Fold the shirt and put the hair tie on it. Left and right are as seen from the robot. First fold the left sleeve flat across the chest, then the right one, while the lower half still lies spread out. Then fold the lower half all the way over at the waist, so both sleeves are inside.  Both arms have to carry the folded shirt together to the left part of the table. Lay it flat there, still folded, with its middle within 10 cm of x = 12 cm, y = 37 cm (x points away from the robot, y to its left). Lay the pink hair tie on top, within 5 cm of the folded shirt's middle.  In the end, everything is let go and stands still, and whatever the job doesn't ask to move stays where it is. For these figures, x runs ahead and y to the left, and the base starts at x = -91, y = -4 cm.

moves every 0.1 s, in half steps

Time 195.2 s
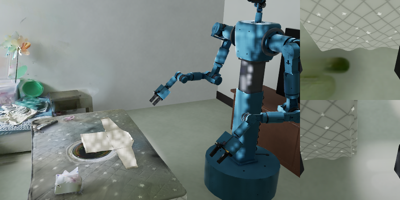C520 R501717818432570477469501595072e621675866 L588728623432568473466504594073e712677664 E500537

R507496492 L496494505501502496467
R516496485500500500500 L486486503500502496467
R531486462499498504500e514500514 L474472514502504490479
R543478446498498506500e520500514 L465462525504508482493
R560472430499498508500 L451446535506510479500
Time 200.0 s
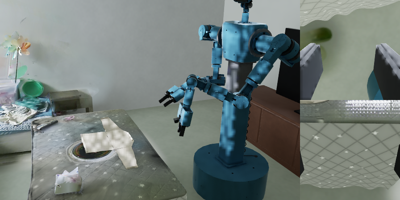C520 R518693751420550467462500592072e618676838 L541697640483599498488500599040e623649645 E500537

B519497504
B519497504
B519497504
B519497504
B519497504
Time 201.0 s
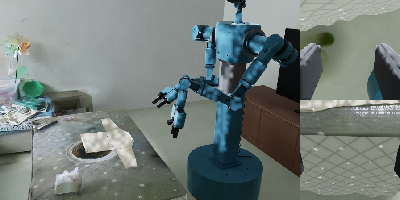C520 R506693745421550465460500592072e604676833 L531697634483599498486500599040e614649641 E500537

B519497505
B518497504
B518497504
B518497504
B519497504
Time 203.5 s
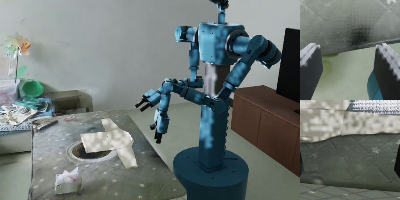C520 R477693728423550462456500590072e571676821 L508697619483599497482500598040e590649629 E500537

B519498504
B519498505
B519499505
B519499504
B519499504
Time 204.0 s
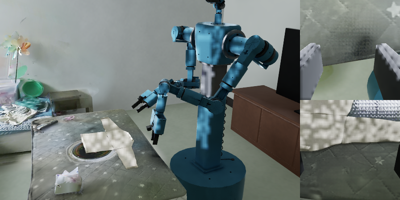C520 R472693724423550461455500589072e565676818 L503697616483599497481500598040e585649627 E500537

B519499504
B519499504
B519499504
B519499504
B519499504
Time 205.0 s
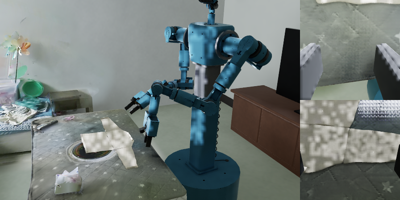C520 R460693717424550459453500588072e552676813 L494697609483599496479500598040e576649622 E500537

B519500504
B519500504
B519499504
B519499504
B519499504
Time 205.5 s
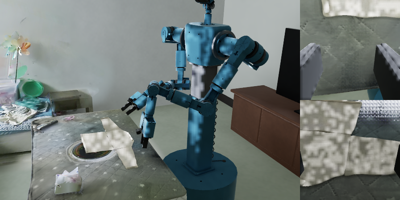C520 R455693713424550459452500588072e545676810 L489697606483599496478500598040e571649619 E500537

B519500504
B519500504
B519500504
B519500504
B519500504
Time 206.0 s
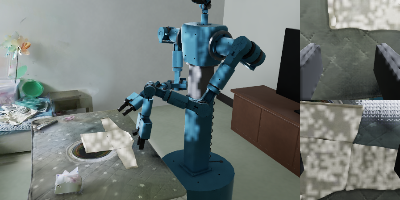C520 R449693710425550458451500587072e539676807 L485697602483599496477500597040e566649617 E500537

B520500504
B520500504
B520500505
B519499504
B519499504
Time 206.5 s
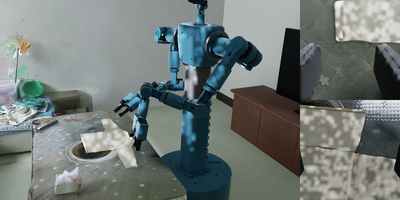C520 R444693706425550457451500587072e532676804 L480697599483599496476500597040e562649614 E500537

B519499504
B519500504
B519500504
B519500504
B519500504
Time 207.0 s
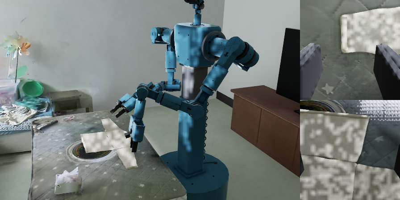C520 R438693702425550457450500586072e526676801 L476697595484599496475500597040e557649611 E500537

B519500504
B519500504
B519500504
B519499504
B519499504
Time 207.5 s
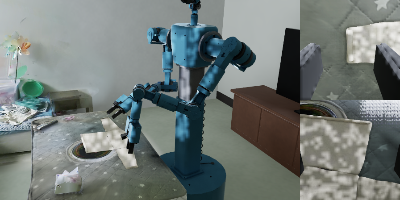C520 R433693698426550456449500586072e520676798 L472697592484599496474500597040e553649608 E500537

B515500503
B510500502
B505501501
hold
hold
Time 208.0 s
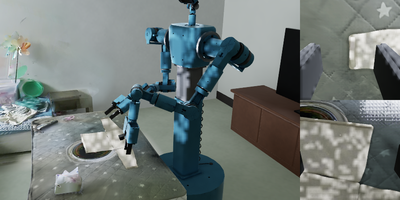C520 R431693696426550456449500586072e517676796 L470697590484599496474500596040e551649607 E500537

hold
R506502490501498503500 L500502500500500500489
R511504481500496504500 L500504500500500500489
R525508461502490508500 L504512500500498500495
R538512444506486510500e468500495 L505518503
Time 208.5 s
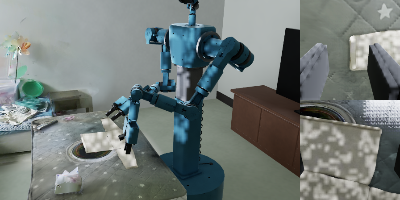C520 R435694690426547452444497583072e516675795 L470698590483598495473500596030e551650607 E500537

R550516423506482513500e459498487 L507526504
R556516410506476517500 L507528504e515508490
R562518404506474517500 L509530505e516508489
R560518408506478517500 L508530502
R560516408506478517500 L507530504
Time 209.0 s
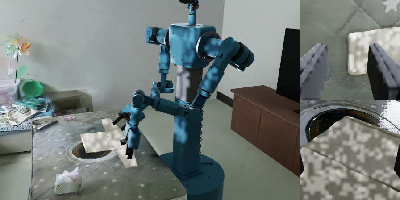C520 R450700666431540440430482569072e510674787 L471705591483598495473500596030e555653606 E500537

R563516402506476517500e463484448 L509530505
R562516404506476517500e460480441 L509530505
R559516405507474520500 L509530505501498498500
R555516412506478517500 L507528504
R555514412507478516500 L507528504
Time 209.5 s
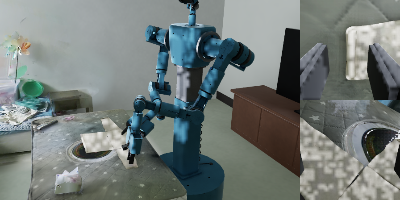C520 R467705641440533427420467551072e505668772 L473713592483599496472500596030e557655608 E500537

R547510425505482515500 L507522504
R538506441503486511500e488470446 L505518503
R525504462501490505500e484478465 L503512502
R513500475501494505500 L504508500
R503500490 L502504501e506498490
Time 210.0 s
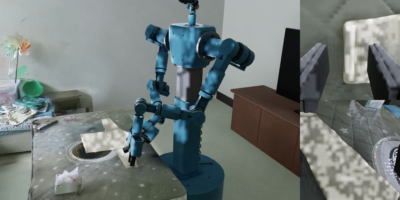C520 R474707630445531422418460542072e504663761 L474717592484599496472500596030e559657608 E500537

R502498497 Le504498489
hold
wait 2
L500502500
L500504500
L501504503
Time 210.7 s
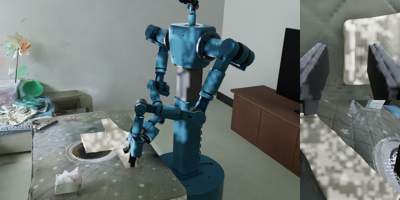C520 R474707630445531422418460542072e504663760 L474717592484599495472500596030e559657607 E500537

L501504503
L501504503
L499504502
hold
L499504502
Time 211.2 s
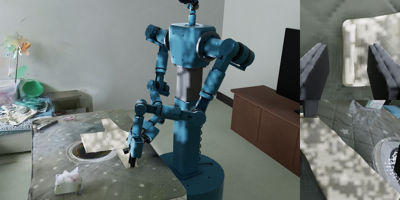C520 R474707630445531422418460542072e504663760 L474718592484599495472500596030e560657607 E500537

L499504502
L502504501
L500506500
L500506500
L500504500
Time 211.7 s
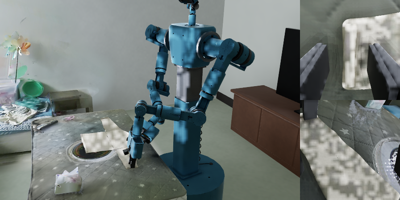C520 R474707630445531422418460542072e504663760 L474719592484599495472500596030e560657607 E500537

L500504500
L500504500
L500506500
L500506500
L500504500
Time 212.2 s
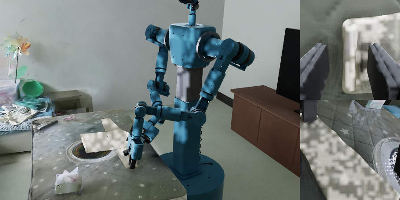C520 R474707630445531422418460542072e504663760 L474721592484599495472500596030e560657607 E500537

L500504500e505500491
L500504500e506500490
L501506498
L500506500
L500500500
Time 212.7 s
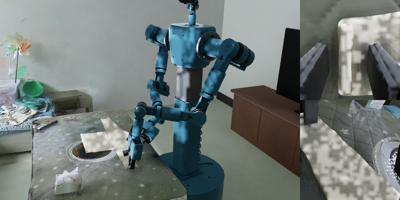C520 R474707630445531422418460542072e504663760 L474721593483599495472500596030e560657607 E500537

L500500500
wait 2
L500502500500500500495
L500502500500500500495
L500502500500500500491
L501502498500500500491
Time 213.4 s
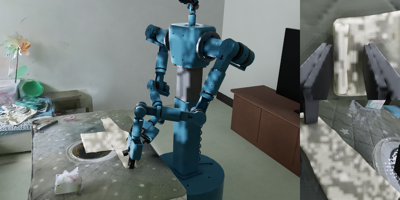C520 R474707630445531422418460542072e504663760 L473721593483598496472499596022e560657607 E500537

L503502499500500500491
L503502499500500500491
L502502501500500500491
L502500501500500500493
L500500500500500500494
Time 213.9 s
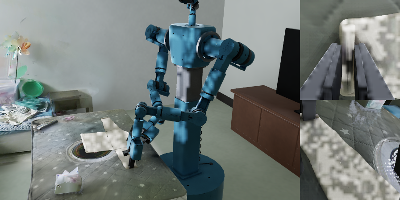C520 R474707629445531422418460542072e504663760 L473721592483598495472500596007e560657607 E500537

L500502500501500498495
L502502501501500498495
hold
hold
hold
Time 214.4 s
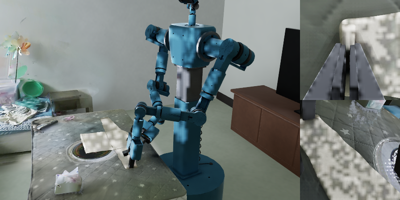C520 R474707629445531422418460542072e504663760 L473721593483598495472500596003e560657607 E500537

L500500500500500500505
hold
hold
hold
hold
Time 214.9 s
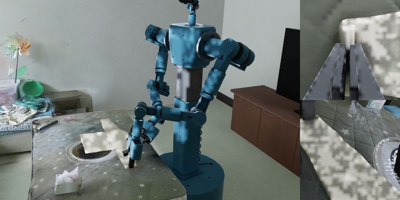C520 R474707629445531422418460542072e504663760 L473721593483598495472500596003e560657607 E500537

hold
hold
hold
hold
hold
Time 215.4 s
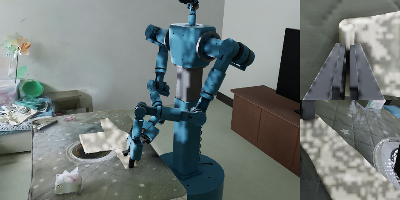C520 R474707629445531422418460542072e504663760 L473721593483598495472500596003e560657607 E500537

hold
hold
hold
hold
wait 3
L502492501496498500500
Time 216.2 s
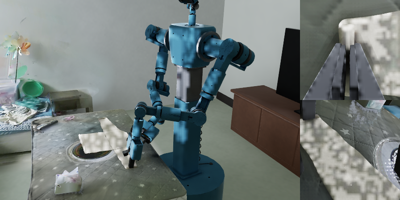C520 R474707629445531422418460542072e503663760 L474721593483598495472500596003e560657607 E500537

R502500501 L502482501490498497500
R501500503 L501466503484500492500
R501502503 L496448502479502492500
R501502503e485496498 L493442508475502492500
R501502505e480496498 L494442510471500490500
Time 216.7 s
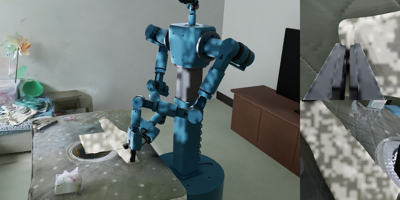C520 R475707630446531422418460541072e503662760 L475711593492597476472521594003e554654610 E500537

L491438515469502489500
L489438519471502490500
L488438523471500490500e452464518
R501500503 L489440526469500489500e452460522
L486442527468502490500
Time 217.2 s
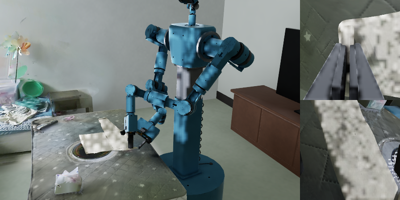C520 R475707630446531422418460541072e501662760 L473695598502586449476550584003e542646617 E500537

Re485494493 L484446530469502489500
R490500497e478490489 L486452531473500491500
R477498491 L486456531476500493500
R465500488 L489468526481502493500
R457500486 L489476522485502493500
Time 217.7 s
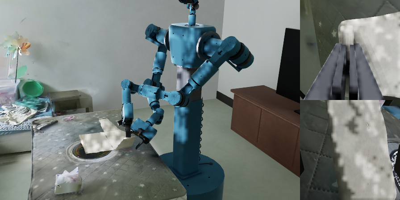C520 R470707628446531422418460541072e497660758 L470684605508573432482569571003e533638628 E500537

R460498485 L495484513490500497500
R468498488 L496490507494500499500
R483498494 L497482505500500500533e498498515
R496498500e482490491 L499472506503500502533e498498508
R498496503496508488500e485492493 L501460482519500507522
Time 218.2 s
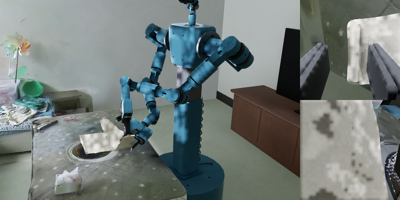C520 R464707626445531422418462542072e493658756 L469678607508573432482568571032e531637630 E500537

R497492505490514478500 L504444451534500513506
R499484518486516473492 L505466426547498519500
R500476528487518471492 L503494409557498522500
R497460533487518471489 L505512410553498520500
R494444534487518471492e475510527 L504518419549498520500e549504406
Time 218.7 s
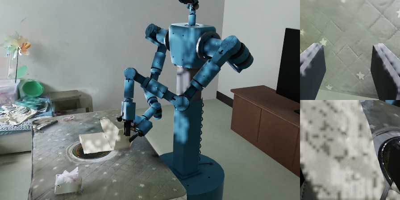C520 R463698632442536427420489559060e492661761 L470674588494596472474526593035e539638608 E500537

R489434545486516473490e466510533 L505512452524498510500e531498440
R481428559486516473493 L505500480
R474458582486518473495
R471490599486520473500
R475526595486520473506
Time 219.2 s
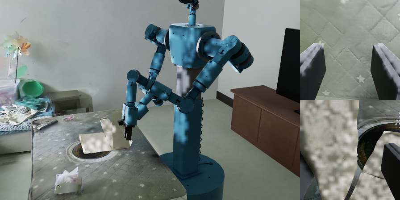C520 R456687651439540432432517571053e488667775 L471675583491597477472520594035e543638601 E500537

R480552588486518473506
R486560566488518474513
R485564552486520473511 Le503494488
R487564537485520475508 Le504494486
R487564529487520476500
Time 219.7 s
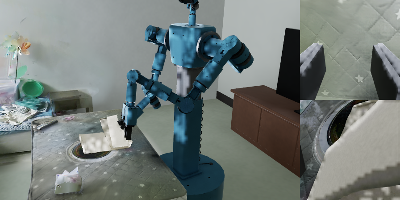C520 R450702666437546438454542578071e492672788 L471675584491597478473519594035e543638600 E500537

R490554520487520476500
R492548514485520475500
R519528511503504476500e496498500
R542512511519490476500e483496497
R554504511522486476500
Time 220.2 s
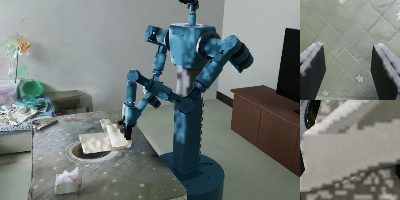C520 R453711671444561443469548582071e494672788 L471675584491597478472519594035e543638600 E500537

R560500513523486477500
R544484517523488477500
R525466520523488477500
R505444526521494480500 Le502494489
R495430532520498482500 Le503494488
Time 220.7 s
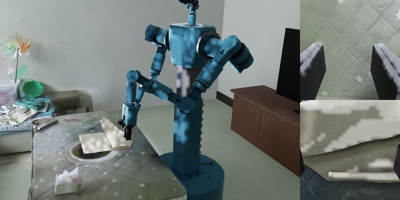C520 R458703678462582456472535589071e488670782 L471675584491597478472519594035e543637599 E500537

R500456516511498490500e462482475
R503486499e478490494
R507502500
R509502501
R509502501
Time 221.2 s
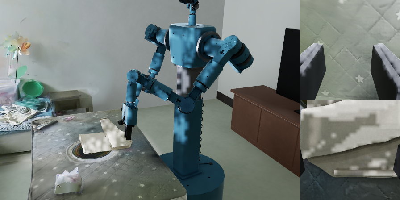C520 R458698678464583457472534590071e485667779 L471675584491597478472519594035e543637599 E500537

R509502501
R504500500
hold
hold
hold
hold
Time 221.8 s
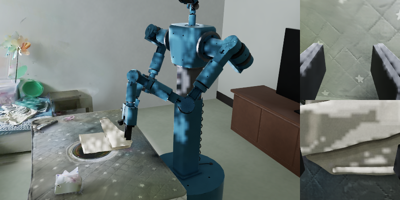C520 R458699678465583457472534590071e484667779 L471675584491597478472519594035e544637599 E500537

R496500507501500498460 L497502512501502503536
R492502514503498499460 L496506526501504505536
R482504529505498499470 L491512553500512512524
R473506542507498497485 L489520577500516516509
R463508555509496496494e460496539 L487528607499522521500
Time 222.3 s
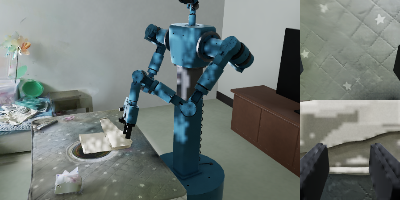C520 R455701686468586461470530591031e481667783 L468677596478595478480517596071e548644603 E500537

R457510568511496497500e459496545 L484530623499526525500
R452508572511496497500 L484534631498528527500
R453510570512496496500 L485534629498528527500
R453510570512496496500 L486534632499526525500
R453510570509496496500 L486534632499526525500
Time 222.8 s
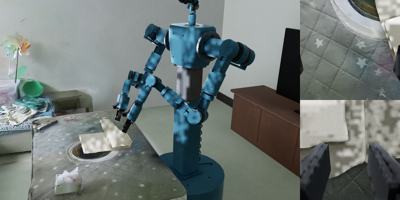C520 R443703704473591469467522592029e471666795 L463685630450585485500517599071e559660615 E500537

R454510568511496497500 L487534627499528525500
R452510572512496496500 L487534630499528525500e556552573
R453508570512496496500 L487534630499526525500e561552588
R452508572512496496500e482492538 L487534634501526526500
R454508568511496497500e486494538 L486532632499528525500
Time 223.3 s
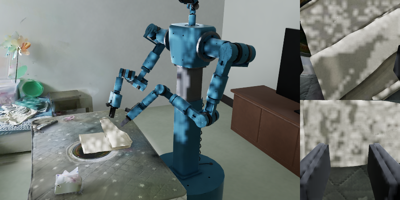C520 R431706722478595478463513592029e464664806 L457693666428569501521520596071e572671632 E500537

R455510571511496497500 L488534628499526525500e555528575
R454510573512496496500 L487534627499526525500e559526589
R454508573512496496500 L490536629499526525500
R455508571512496496500 L487534630498526527500
R455510571512496496500 L488534628499526525500e528502578
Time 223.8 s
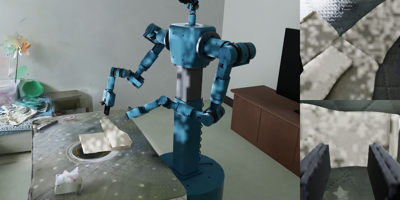C520 R420709741483598488459504591029e458660817 L453701701415548520538530588071e582675648 E500537

R460516560509498496500 L487532623498526522500e524496589
R465522551508498498500 L488532617499522521500
R480530533505498499500 L489524596499518518500
R491534515 L494524576499516513500
R497524505 L496516546499510509500
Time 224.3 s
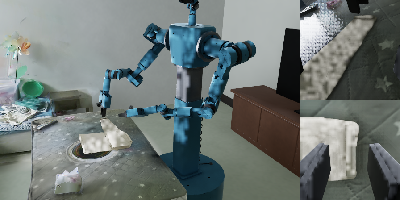C520 R413715750485598492458501591029e457658822 L450707727413533536547537580071e584672666 E500537

R501518503e512508496 L495510527497506505500
R500508500e509508496 L497504512
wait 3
R500502500
R501502498
R504502498
R504504498
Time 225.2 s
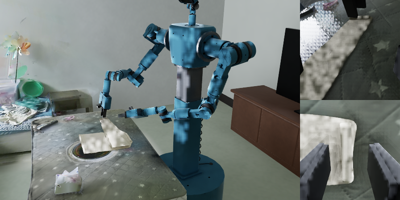C520 R414718751485599493458500591029e458659822 L449708729413532537548539579071e581671664 E500537

R503504499
R501504498
R501504498
R501504498
R501504498
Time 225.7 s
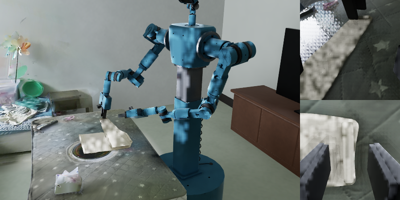C520 R414718750485599492458500591029e459659822 L449708729413532537548539579071e581671664 E500537

R500506500
R500506500
R502504501
R500504500
R500506500
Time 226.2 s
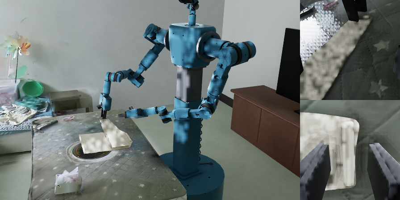C520 R414720750485599492458500591029e459659822 L449708729413532537548539579071e581671664 E500537

R500506500
R500504500
R500504500
R500506500
R500506500
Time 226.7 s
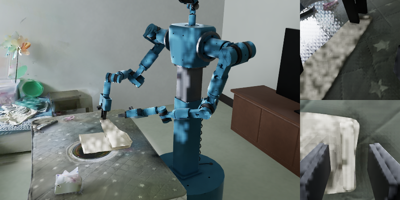C520 R414721750485598492458500591029e459660822 L449708729413532537548539579071e581671664 E500537

R500504500
R502506501
R500500500
R500500500
hold
R500500500
R502496501
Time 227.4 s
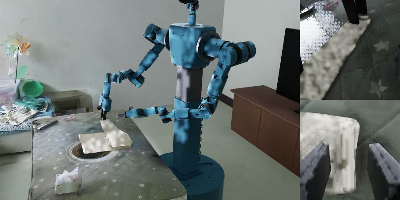C520 R414721750484598492458501591029e459660822 L449708729413532537548539579071e581671664 E500537

hold
R500502500500500500495
R500504500500500500495
R500502500500500500491
R500500500500500500491
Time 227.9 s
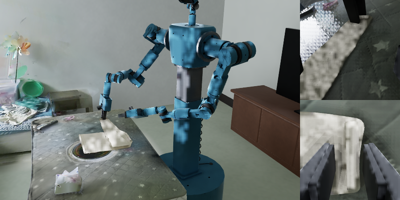C520 R414721750484598492458501591020e460660822 L449708729413532537548539579071e581671664 E500537

R500500500500500500491
R500500500500500500491
R500500500500500500492
R500502500500500500494
R500502500500500500495
